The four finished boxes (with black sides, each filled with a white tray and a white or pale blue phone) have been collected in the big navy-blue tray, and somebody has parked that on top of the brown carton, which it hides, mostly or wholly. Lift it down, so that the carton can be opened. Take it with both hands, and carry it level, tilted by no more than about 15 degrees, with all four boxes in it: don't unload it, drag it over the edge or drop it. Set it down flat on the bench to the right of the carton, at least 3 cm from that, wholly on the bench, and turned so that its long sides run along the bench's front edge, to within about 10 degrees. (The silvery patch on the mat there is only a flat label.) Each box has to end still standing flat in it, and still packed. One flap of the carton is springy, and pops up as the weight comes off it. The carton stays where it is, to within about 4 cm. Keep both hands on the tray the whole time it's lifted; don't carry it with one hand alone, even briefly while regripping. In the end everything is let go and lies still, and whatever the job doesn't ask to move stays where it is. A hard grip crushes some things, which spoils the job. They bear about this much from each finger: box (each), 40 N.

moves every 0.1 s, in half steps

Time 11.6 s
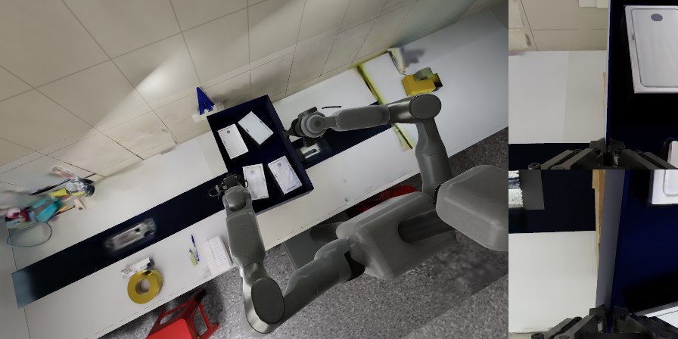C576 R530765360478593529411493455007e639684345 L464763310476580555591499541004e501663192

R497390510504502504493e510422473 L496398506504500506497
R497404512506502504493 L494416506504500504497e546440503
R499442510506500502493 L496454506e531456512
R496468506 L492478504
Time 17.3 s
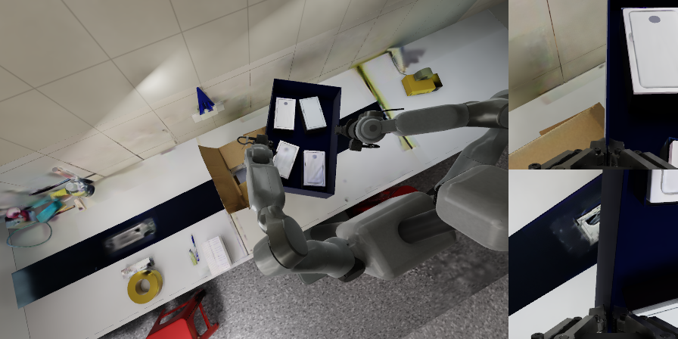C576 R590753358498592539401493510008e676647326 L507753350510578562599499484003e510647230

R522496495502510500493e505482480 L518496529502510500497
R522496495500510500493e503480478 L518496527502510500497
R522494497502510500493 L516494527502508500497
R520496497502510500493 L516494529502508500497
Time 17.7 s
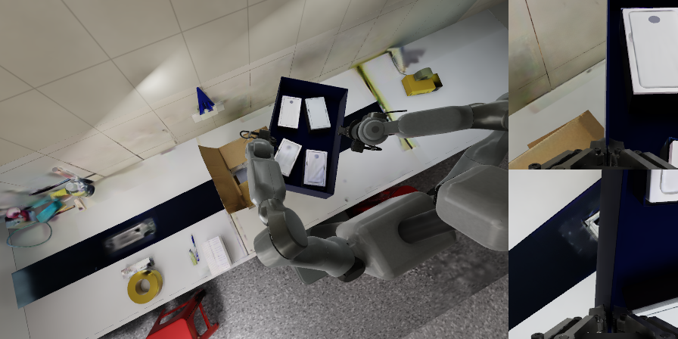C576 R595753357500592539402493517008e677645323 L511754355514578561598499478003e510648235

R520498493502510500493 L518496529502510500497
R520498493500510500493 L520498527502510500497
R520498493500510500493 L520498527502510500497
R520498493500510500493e498480476 L520496529502510500497
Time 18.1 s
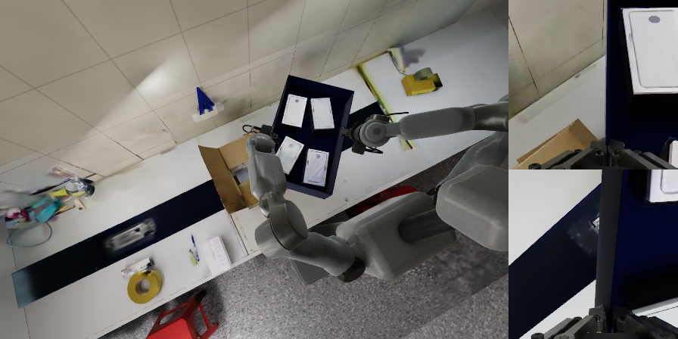C576 R599754355503592539403493524008e678644322 L516755359519578559596499471003e511649240

R520496493502510500493e496476472 L520496529502510500497
R520494495504510498493 L520494529504510500497
R518496495502508500493 L518496527504508500497
R518500493500508500493 L520498525502508500497
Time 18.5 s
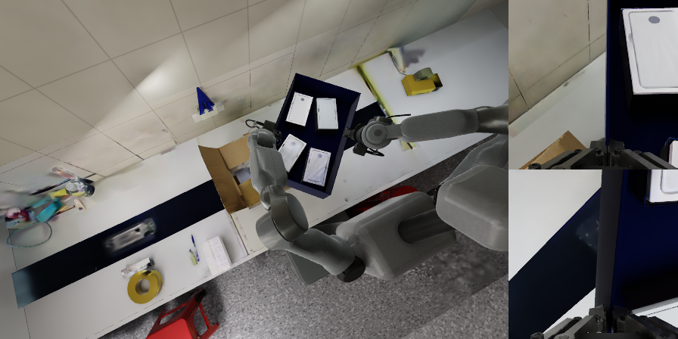C576 R602754354506592539405493530008e678641318 L520755363523578559593499464003e511650245

R518500493500510500493e497482476 L520498525502508500497
R518500493500510500493e492478470 L520498527502510500497
R518496495502510498493 L522496529502510500497
R518498495502510500493 L522496529502508500497
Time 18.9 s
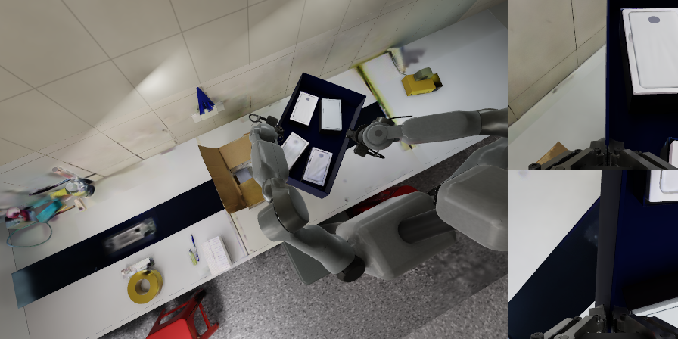C576 R606755352509592538407493537008e678639315 L524756367526578557591499459003e512651249

R516500493502508500493 L522498525502508500497
R515500491502508500493e492480472 L522498525502510500497
R515498491502510500493e488476465 L520496525502510500497
R516496495502508498493 L522496527504508498497
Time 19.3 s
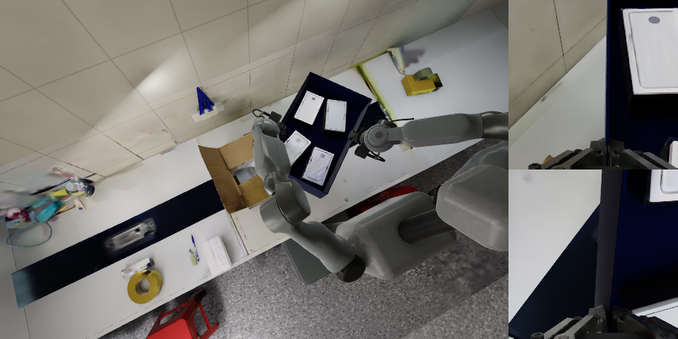C576 R609755350511592538410493543008e677636311 L529756371531578555588499452003e514653255

R516500497502508500493 L522498525502508498497
R516502493500510500493 L523500523502508500497
R516502493500510500493e488480467 L523498523502508500497
R516502493500508500493e484476461 L523500523502508500497
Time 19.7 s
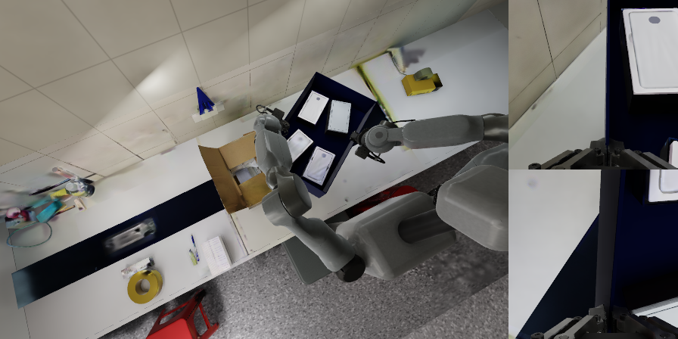C576 R612757349514592536413493549007e676634309 L533758374534578553585499447003e515654259

R518498495504508498493 L526498526502508498497
R516500493502508498493 L526498524502510498497
R514502493502508500493 L521498523502508500497e495518516
R516502495502508500493e486484469 L523500521502508500497e495516512
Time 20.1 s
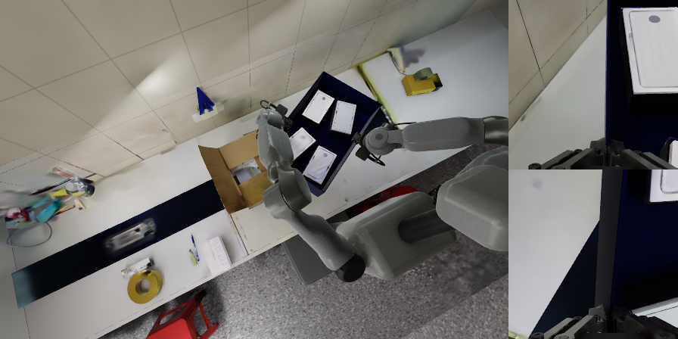C576 R616757347516592536416493554008e674633306 L538759378537578550581499441003e516657263

R516504495502508500493e482480461 L525500520502506498497
R516502495502508498493 L525500520504508498497
R516502495502508498493 L525498522504508500497
R516504495500508500493 L527500520502508500497
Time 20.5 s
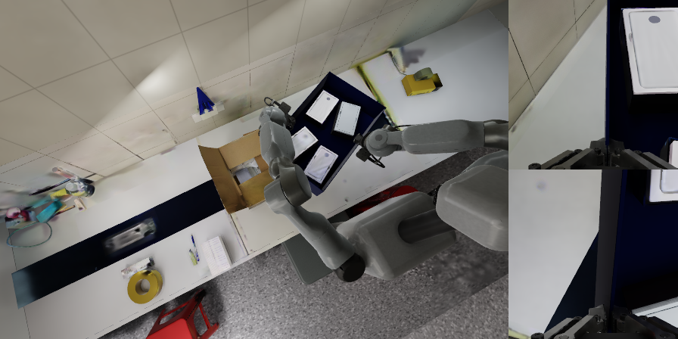C576 R619759346519592536419494559007e672630302 L543760381540578549578499437003e517659267

R516504493500508500493e486486471 L527500520502508498497
R516504493502508500493e482484465 L527502520502508498497e493522514
R516500497504508498493 L525500520502506498497e491524513
R516502497502508500493 L525500518502506498497
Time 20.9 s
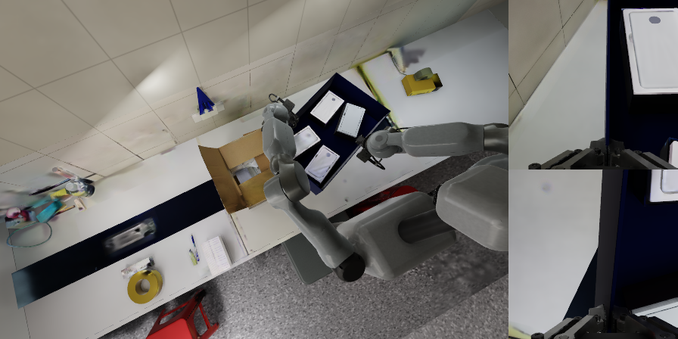C576 R622760344521592535423494563008e670629298 L548762383543577546574499433003e517663270

R514506495500506500493 L525502516502506500497
R516508495500508500493e484490475 L527502518502506500497
R516508493500508500493e480488471 L527504518502506498497e497522514
R516504497502506498493 L529502518502508498497e493526514
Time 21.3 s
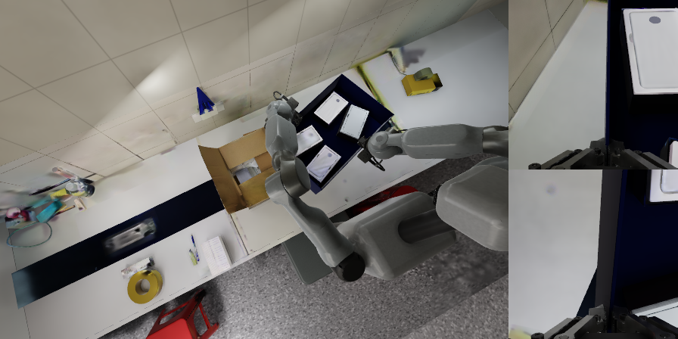C576 R625762343522592533426494567007e668628295 L554764386545578544570499429003e518666274

R516506497502506500493 L527502516502506498497
R516506495502508500493 L527502516502506498497
R516508493500508500493e485494481 L527504516502506498497
R514510495500506500493e481492479 L525506514502506500497
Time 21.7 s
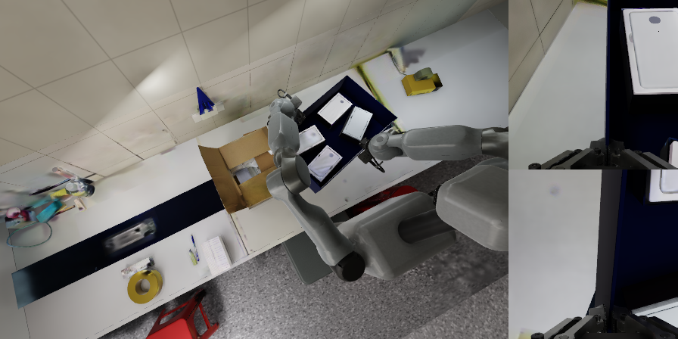C576 R628764341524592532430494571007e667627294 L558766388547577542567499426003e519669277

R516508497502506498493 L527504514502506498497e493524510
R518510495502506498493 L529504514502506498497e491528511
R516510497502506500493 L529506512502504498497
R516512495500506500493 L527506512502504498497
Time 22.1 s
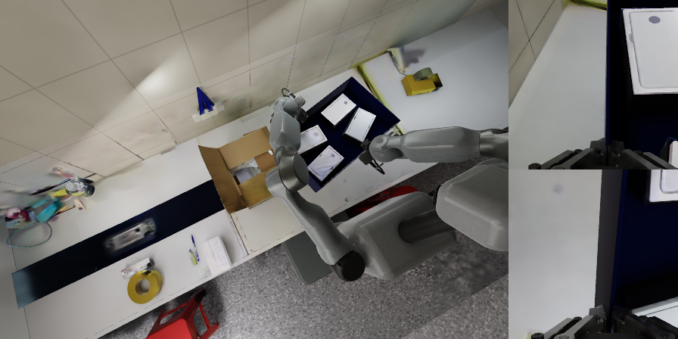C576 R630766340525591532432493573008e666627294 L563768389549577540564499423003e518673279

R518512495500506500493e483496489 L529508512502506498497
R516514493500506500493e481496485 L529508512500506500497
R518510495502506498493 L529504512502504498497e495528510
R516512497 L527504512502504498497e488532507
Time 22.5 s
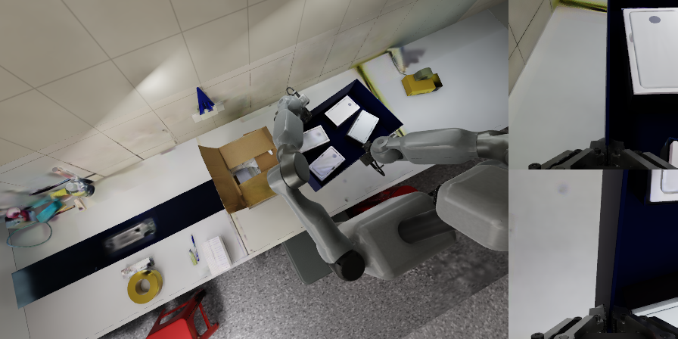C576 R634769339526592530435494576007e663627292 L568770391550578538561500421003e520676282

R516514497502504500493 L525510510
R518516495500506500493 L527512508502504498497
R518518495e484500499 L529512508
R518518495500504498493e480500497 L529510510502504498497
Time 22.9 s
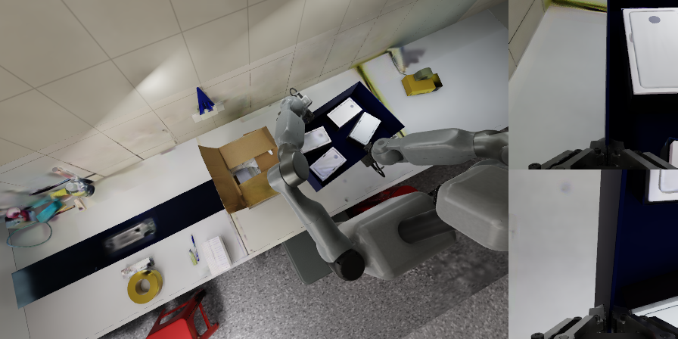C576 R637772338527592530437493578008e662627294 L572774391552577537559499419003e520680285

R518516495500504498493 L529508510e497530510
R518516495500504498493 L529508510502504498497e495532508
R516516497500504500493 L527510508
R516520495500504500493 L525512508502502498497
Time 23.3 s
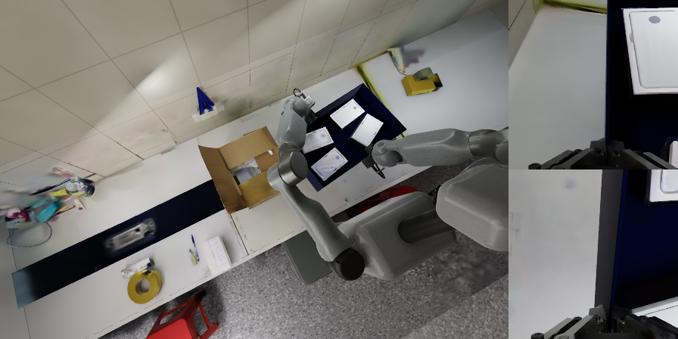C576 R640776337528591529439493579008e660628296 L578778392553577536557499418003e520685287

R516522495e482504507 L524514506502504498497
R516522493500504500493e478504505 L526514506
R518520495 L526514506e494532506
R518522495 L526514506502502498497e492536504
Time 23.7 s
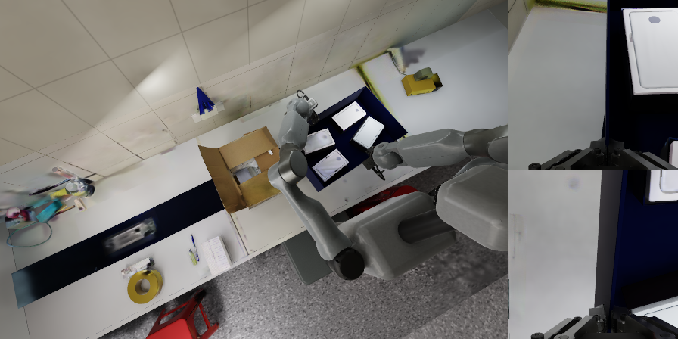C576 R643781336529591529441493580008e657629298 L582783392553577534555500416003e521689289

R516522497500502498493 L524514506
R516522497 L522514507500502498497
R516520495500504500493 L524512506
R516522495 L524514502e498528504
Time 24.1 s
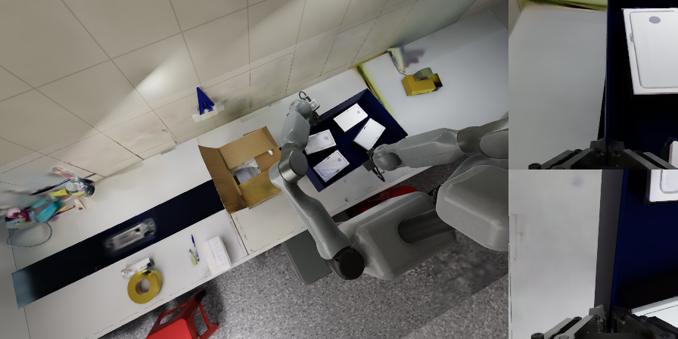C576 R646785335529591529442493581008e655631302 L585787393554577533553499416003e522693290

R516526495 L520518503e492534502
R516526495e477514521 L520520503
R514526495e477514521 L520520503502502498497
R514526497 L522518503
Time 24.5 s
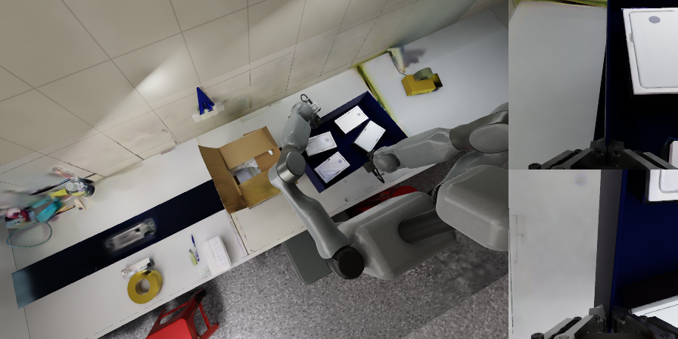C576 R648790335529591529443493582008e652634307 L588792393554577533553499415003e522699291

R516526495 L520518503
R514528493500502498493 L520520501e498532502
R514526493 L520520501e498536502
R514526497 L518520503
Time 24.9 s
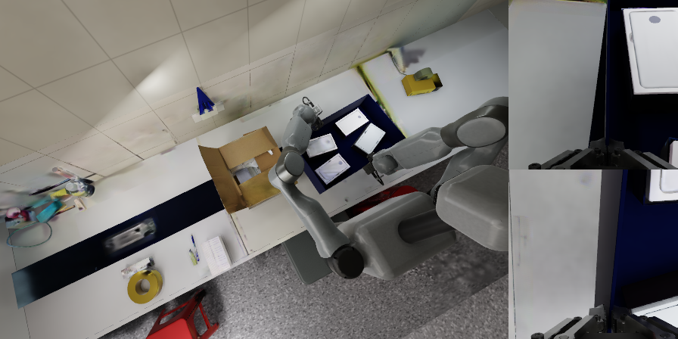C576 R651795334529591528443493582008e649638312 L591798392554577533552500415003e522704292

R510526499 L516518505
R510528497 L516520503
R510528497 L516522503
R510530497 L514522503e502534502
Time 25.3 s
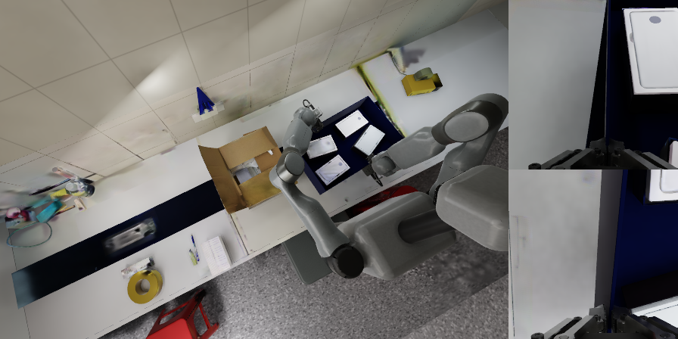C576 R653801334530591528443493582008e646642318 L593803392554577533552500415003e523707293

R510530497 L514522503e500536500
R510528499 L514522503
R508526499 L514520503
R508528498 L514520503
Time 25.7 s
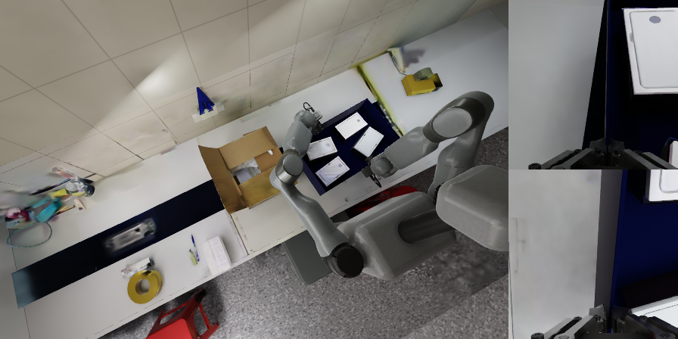C576 R654806334530591528443493582008e643647323 L594808392554577533553499415003e523712293

R506530498 L512522503
R504530498 L510524503
R504530498 L510522503
R504530498e494534528 L510522503
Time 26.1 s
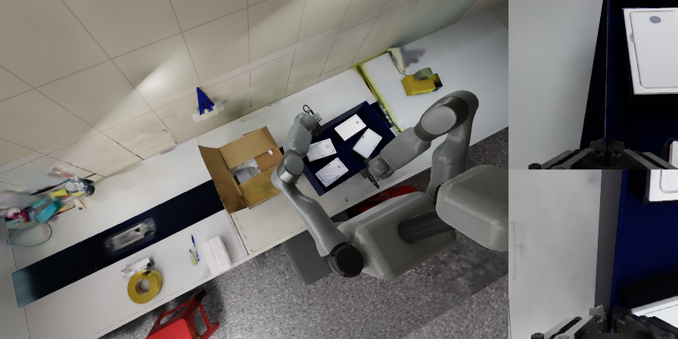C576 R655812334530591528443493582007e640654328 L595814392554577533553500415003e525716294

R504530498e496536528 L510524503
R504530498 L512524501
R504528498 L512522501
R504518498 L510512503
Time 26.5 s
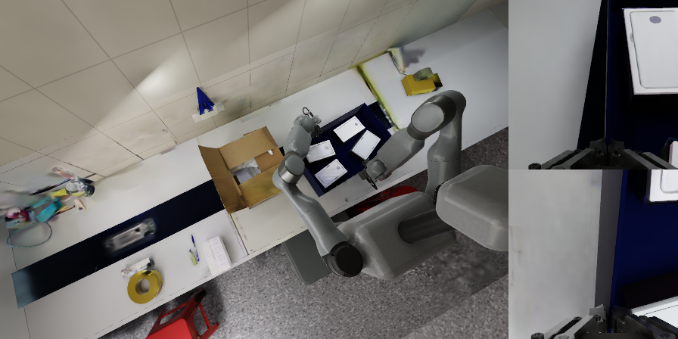C576 R656818333530591528443493582007e638661333 L595820391554577533553500415003e526720294

R502516498 L508510503
R500518500 L508512503
R500520498 L508516501
R502520498 L508514503
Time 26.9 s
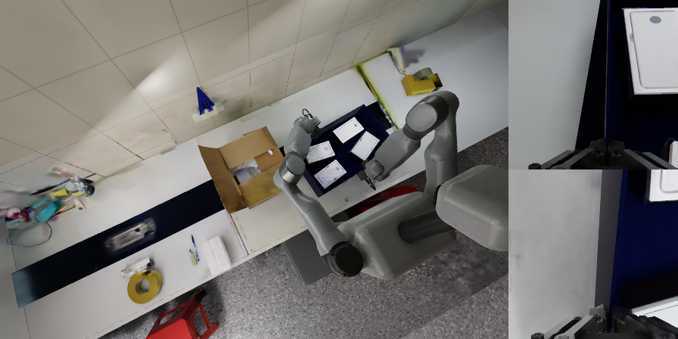C576 R656821333530591528443493582007e637665336 L596823391554577533553500415003e528722295

R500518500 L508512503
R500516500 L506510504
R500514498 L506508504
R500512498 L508506503
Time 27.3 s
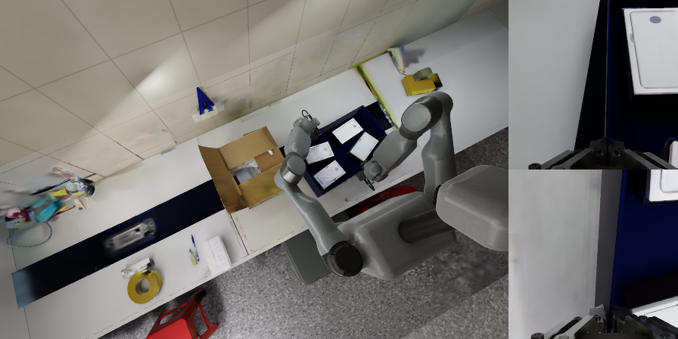C576 R656824333530591528443493582007e635668337 L596826392554577533553500415003e529724295

R500510498e502512508 L508506501
R500510500e504512508 L508504503
R500510500 L508504503
R500510498 L508504503
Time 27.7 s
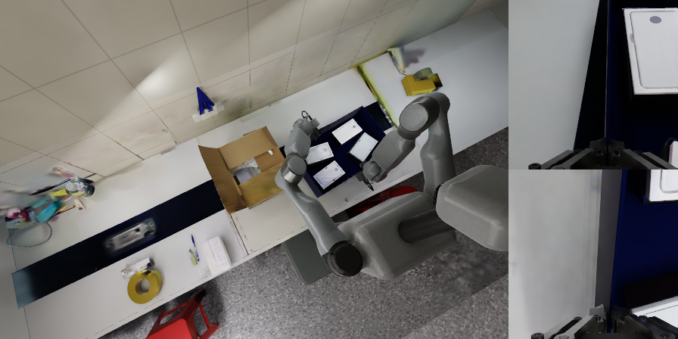C576 R656827333530591528443493582007e635671339 L596828392554577533553500415003e530726295

R500510498 L508504501
R500510498 L508504501
R500510500 L508504503
R502510500 L508506503
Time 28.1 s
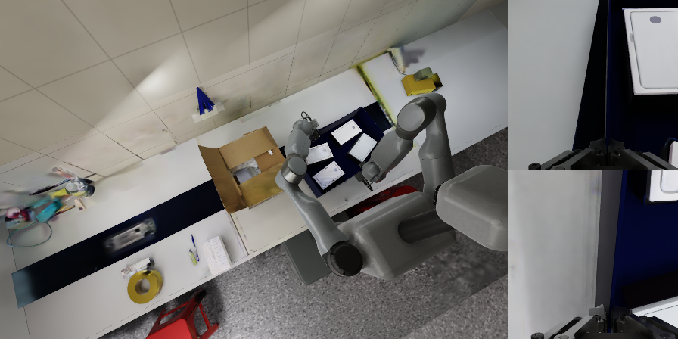C576 R656829333530591528443493582007e635674340 L595830392554577533553500415003e530727295

R502510500 L508506503
R500510498 L508506501
R500508498 L508502501
L508498501
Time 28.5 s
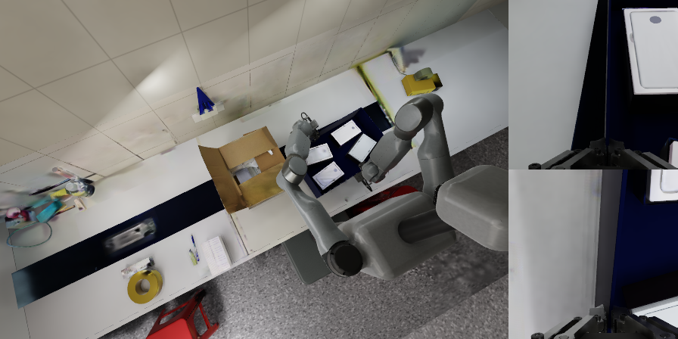C576 R656830333530591528443493582007e634675340 L596832391554577533553500415003e531728295

L508494503
L508494503
L508494503
L506496504
L506496502
L504496502
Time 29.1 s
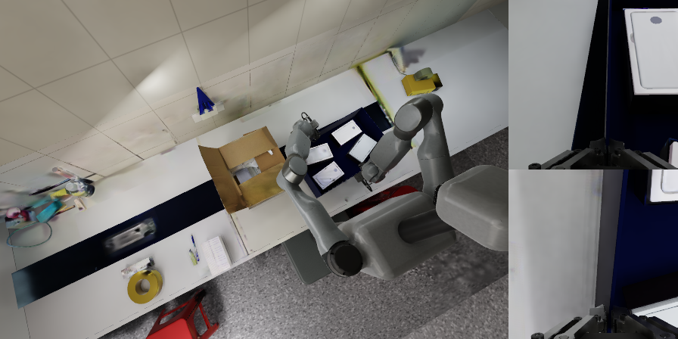C576 R656830333530591528443493582007e634676340 L596832392554577534553500415004e531728295

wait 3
R498502500 L500502500
R498504500 L500504500
R500506500 L500506498
R500508500 L502508498
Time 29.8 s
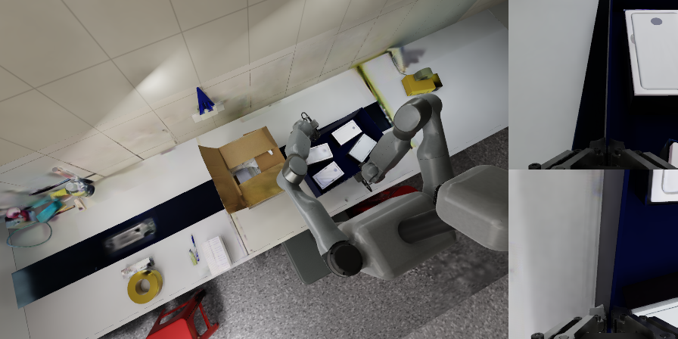C576 R656831333530591528443493582007e634676341 L596832392555577534553500415004e531728295

R500500500 L500500500
R500500500 L500500500
L498500498
hold
R500500500500500500518 L498500498500500500522
R500500500500500500518 L498500498500500500522
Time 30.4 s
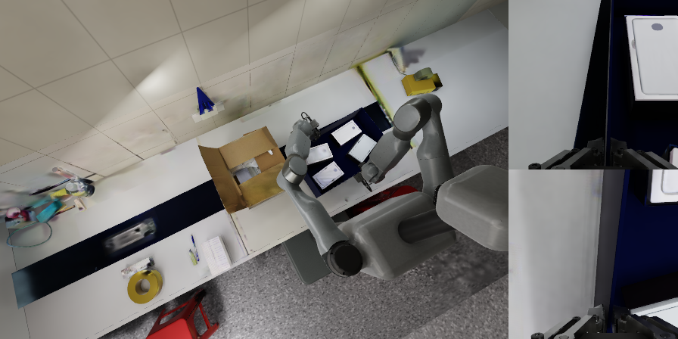C576 R656831333530591529443493582015e634676341 L597831393555576535553500415014e531729295

R502500500500500500515 L496506494498500502517
R502500500500500500505 L493512490
L496510492
L496508494
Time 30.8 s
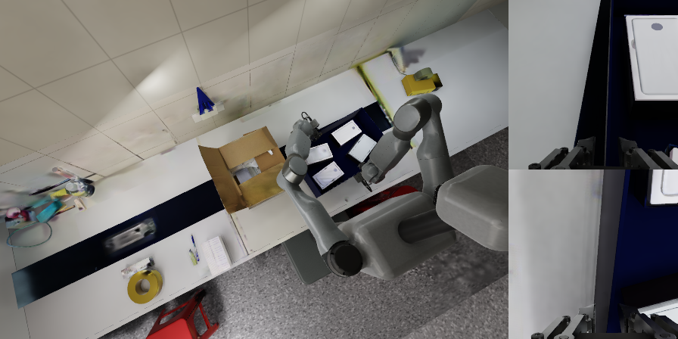C576 R655831333530591529443493582024e634676340 L597831393555576534553500415024e531728295

L496506496
R502476500500500500520 L498480498500500500520
R502450500500500500520 L500452498500500500520
R500422502500502500539 L500416506502500500538
